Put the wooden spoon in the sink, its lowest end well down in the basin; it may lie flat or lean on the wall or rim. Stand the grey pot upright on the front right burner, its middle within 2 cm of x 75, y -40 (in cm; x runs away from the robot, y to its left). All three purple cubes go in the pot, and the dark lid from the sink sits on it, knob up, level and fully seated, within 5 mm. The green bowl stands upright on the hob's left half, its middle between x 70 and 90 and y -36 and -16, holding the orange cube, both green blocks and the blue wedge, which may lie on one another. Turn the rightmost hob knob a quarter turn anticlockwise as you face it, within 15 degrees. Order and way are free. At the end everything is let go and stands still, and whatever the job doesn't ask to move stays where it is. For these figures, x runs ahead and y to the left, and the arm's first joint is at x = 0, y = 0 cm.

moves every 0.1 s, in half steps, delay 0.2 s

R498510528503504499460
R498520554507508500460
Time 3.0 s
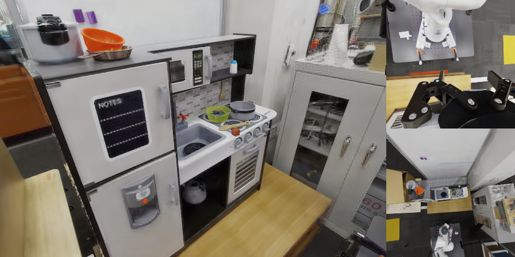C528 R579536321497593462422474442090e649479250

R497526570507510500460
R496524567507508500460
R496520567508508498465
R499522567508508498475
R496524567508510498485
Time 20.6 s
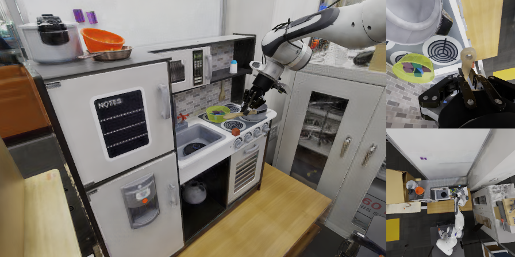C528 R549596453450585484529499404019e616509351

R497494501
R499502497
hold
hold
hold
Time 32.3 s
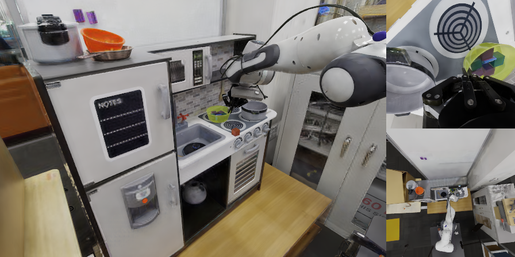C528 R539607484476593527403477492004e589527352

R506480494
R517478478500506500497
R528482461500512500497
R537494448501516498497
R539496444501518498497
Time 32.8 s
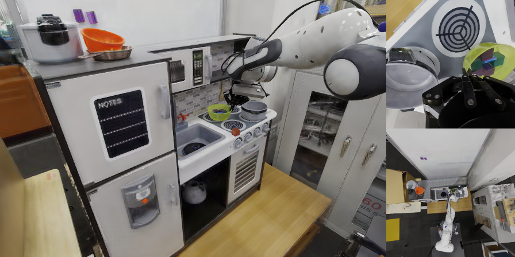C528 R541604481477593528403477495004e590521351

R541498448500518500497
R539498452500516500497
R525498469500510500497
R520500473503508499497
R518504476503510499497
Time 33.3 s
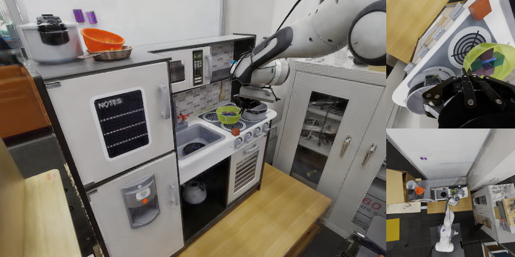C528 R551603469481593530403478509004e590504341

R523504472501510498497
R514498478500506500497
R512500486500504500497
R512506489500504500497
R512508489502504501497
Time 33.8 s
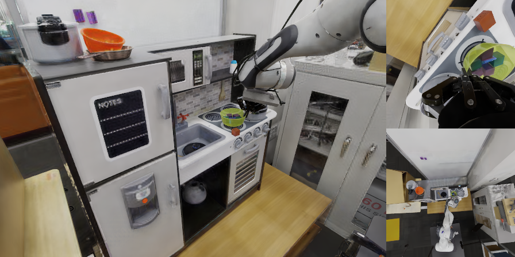C528 R555604464484593532404478515004e590499337

R508504491502504501497
R506506492
R502510497
R500508500
R501504503
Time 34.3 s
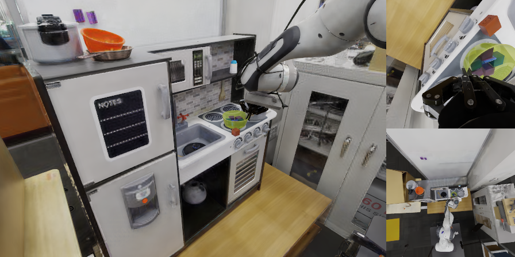C528 R557606461484593532404478517004e590498336

hold
hold
hold
R500498500500500500529
R500498500500500500529
R500498500500500500526
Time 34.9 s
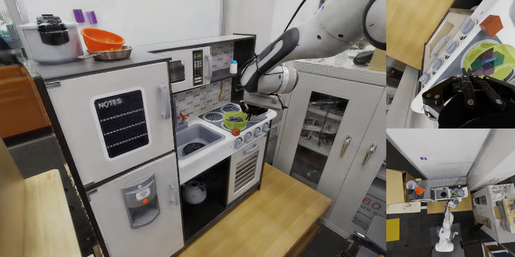C528 R557607462484593533404478517004e590498337

R501500498500500500516
R504484493500500500506
R506468487
R491456477493496493500
R474458473487490487500
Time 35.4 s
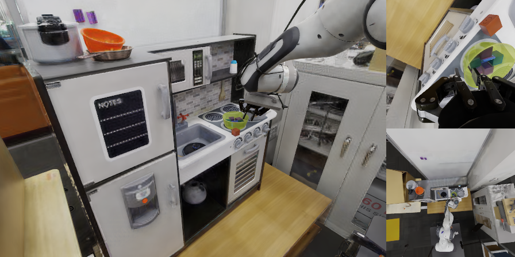C528 R557605461484593533404477517032e590497336

R457476481485490483500
R461492491486490486500
R473504497487492487500
R484500502492496490500
R486498500494496491500
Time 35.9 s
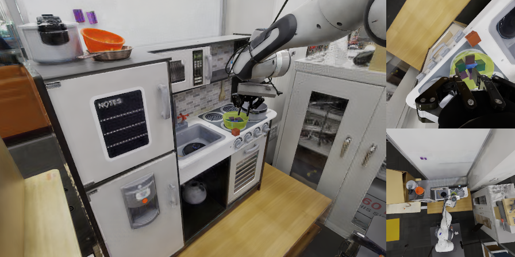C528 R549598456491597521401489510032e587496333

R485500497493496493500
R486502500494496494500
R489500502494496494500
R488500499494496494500
R487500498494498494500
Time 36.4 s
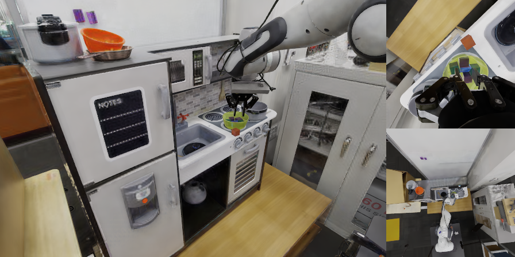C528 R545598455496599515400495506032e584501336

R488502499496498495500
R496500499
hold
R503500502
R503500502
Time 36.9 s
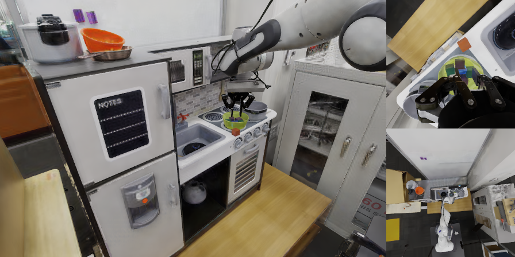C528 R542598455499599512400499504032e582504337

hold
hold
hold
hold
hold
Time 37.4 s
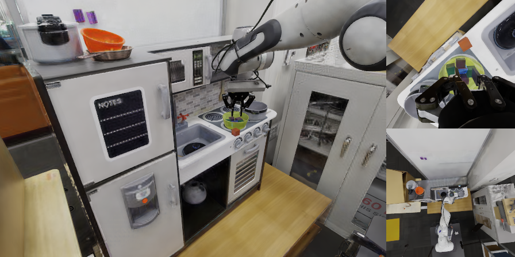C528 R542598455499599512400499504032e583504338

R502520497501498498500
R506536492
R506544492501496498500
R503524495
R501512498
R500514500
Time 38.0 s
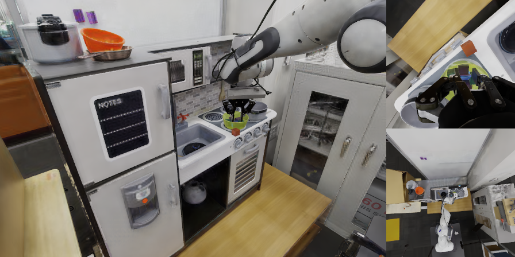C528 R543605454501599512400500503032e582505338

R500520500
R499520502
R500512500
R498510499
R498514499
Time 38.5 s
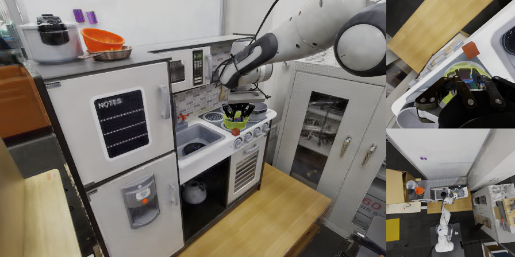C528 R543608454501599512400501502032e582506339

R498516499
R500508500
hold
hold
hold
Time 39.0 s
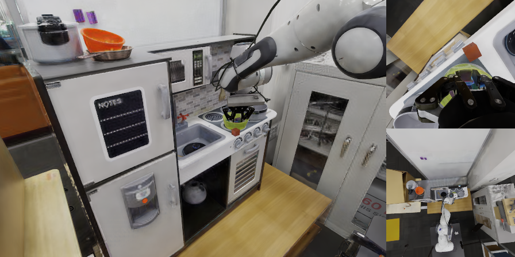C528 R543611454501599512400501502032e581507339

hold
hold
hold
hold
hold
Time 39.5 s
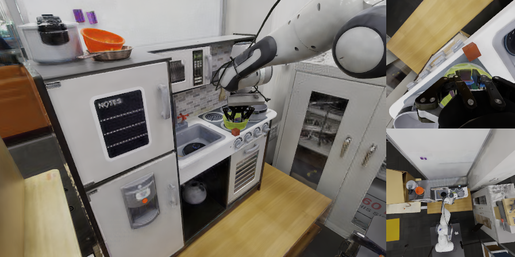C528 R543611454500599512400500502032e581507339

hold
R500500500500500500469
R500500500500500500469
R500500500500500500472
R500500500500500500476
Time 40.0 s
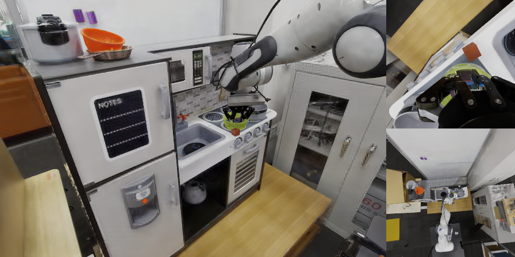C528 R543611454500599512400500502027e581507339

R500490500500500500476
R500480500500500500476
R501462498
R501452498
R501436498
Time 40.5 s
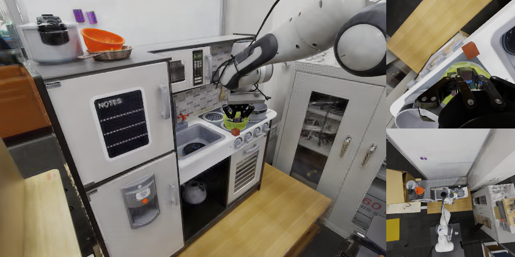C528 R543608454500599512400500502025e582506338

R503428499
R503454499
R503486499
R501510503
R499506504
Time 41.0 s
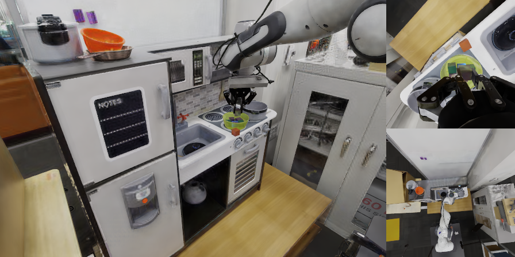C528 R543594453499599512400499502025e584501336

hold
hold
hold
hold
hold
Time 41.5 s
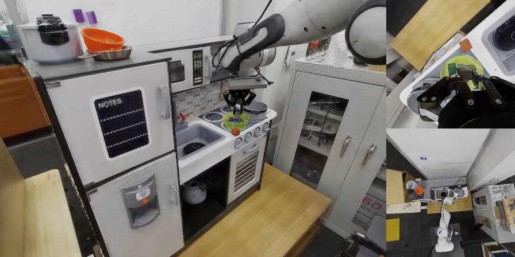C528 R543595453500599512400500502025e584502336

R517496521503494499490
R536492543506486499490
R547490555507484497490
R544494553507484497490
R535494549507484497490
R536496550507484500490
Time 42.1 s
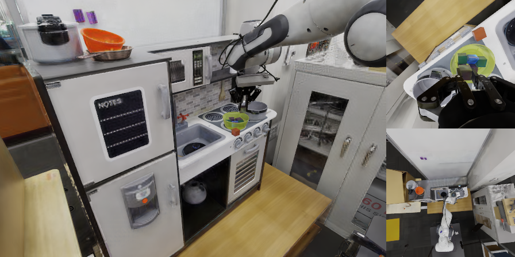C528 R551593462501599515400502493025e586504339

R542498552507482500490
R540500553508482498490
R538504551507484497490
R537506553507484497490
R540514553506484499490
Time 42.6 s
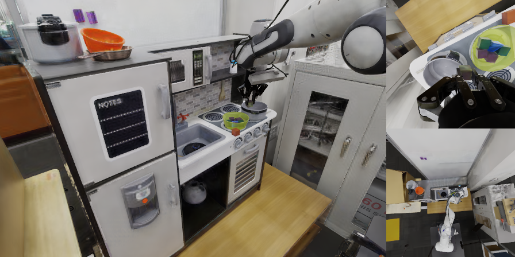C528 R562592474500598522402505479025e591509345

R539516550507484500490
R534528546507484500490
R527534542506486499490
R514524526503492499490
R505524518502496501490
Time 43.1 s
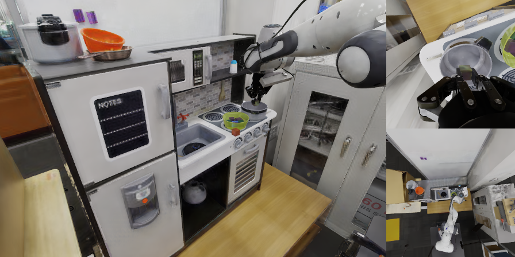C528 R572597487499596527406509466025e595517351

R502524508502496501490
R505534511
R505528511503496502490
R498516506
R497510501
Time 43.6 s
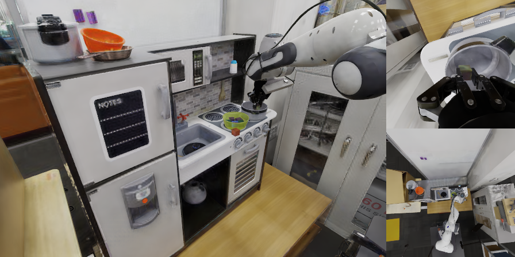C528 R575605490499596529408510463025e597524355

R498516499
R497518501
R497512501
R497510501
R497512501
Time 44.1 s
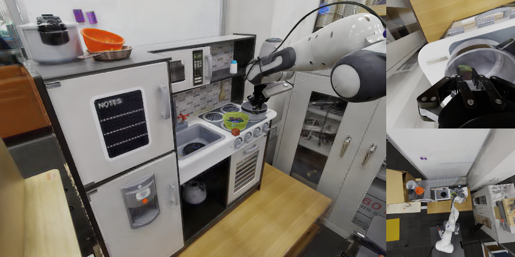C528 R575608491498596529408510462025e597526355

R497512501
R499506502
hold
hold
hold
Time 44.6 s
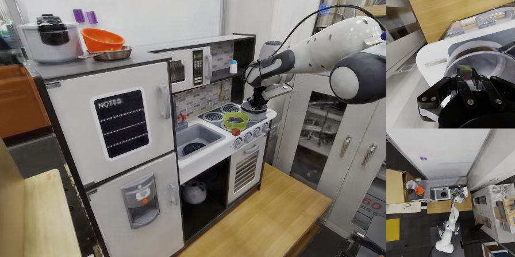C528 R575610491498596529408510462025e597527355

hold
hold
hold
R500500500500500500514
R500500500500500500507
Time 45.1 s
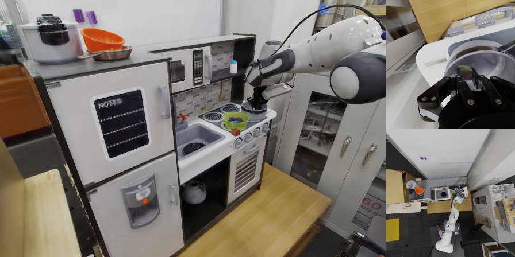C528 R575610491498596529408510462025e597527355

R499482497500500500507
R499464494
R488448485498490499500
R479448477498478499500
R472462474497470501500
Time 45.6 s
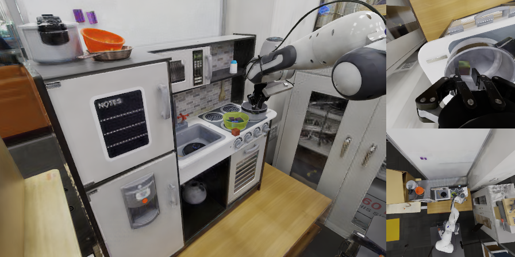C528 R574605490497595530409509460031e597524354

R472476474497466501500
R469486477497464501500
R467488478499466502500
R465490477498466503500
R466492475496464502500
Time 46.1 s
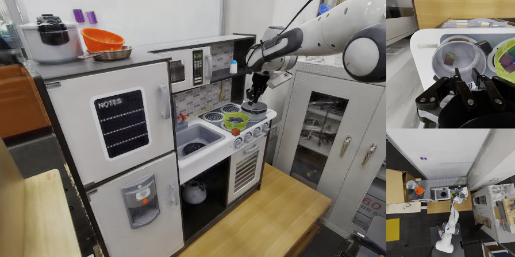C528 R567597485490596526422509438031e598516351

R468496476496464502500
R466498480497466501500
R466500480499466502500
R467502478496464502500
R468504479496464502500
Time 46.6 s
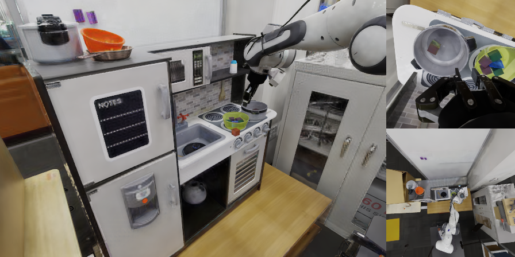C528 R557595478480596519449506414031e600513351

R467504481496466502500
R466506482499468502500
R472508484499472502500
R482506491499480502500
R493504496498490499500
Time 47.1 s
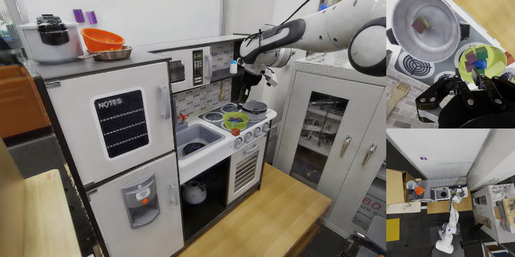C528 R547596472474596509478504402031e600515352

R493504496498490499500
R492502494498488499500
R489504495500488500500
R491506496500490500500
R490506493500490500500
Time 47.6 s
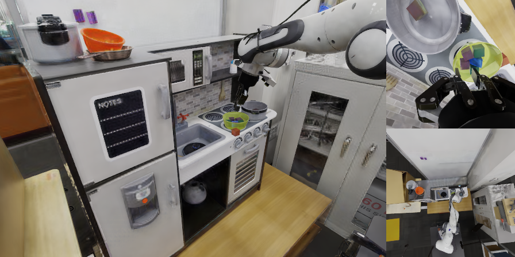C528 R544597470472596505490502401031e599517352

R492504494498490499500
R498502499498494499500
hold
R503504502
hold
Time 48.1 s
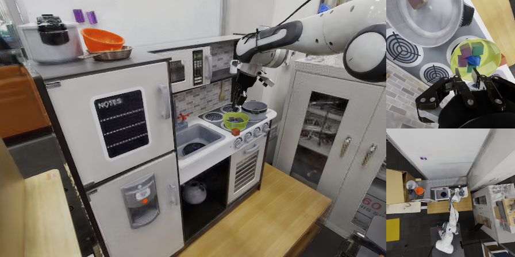C528 R542597468471596502499502400031e599519353

hold
hold
hold
hold
hold
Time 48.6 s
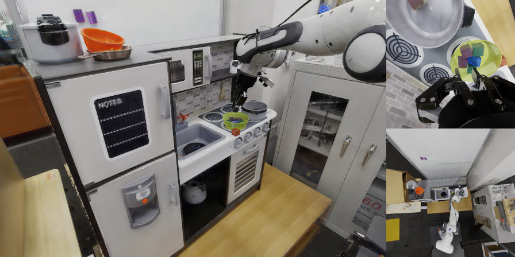C528 R542598469472596502499502400031e599519353

R500506500
R499510502
R497516501501500503500
R497516501
R497514498
R497512498499498502500
R496512499
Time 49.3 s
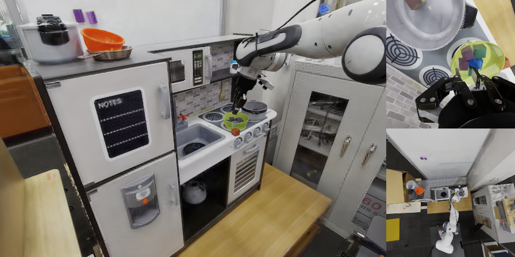C528 R542601469471596502498502400031e599520354

R497516501499500504500
R497512501
R498510499
R498512499
R498516499
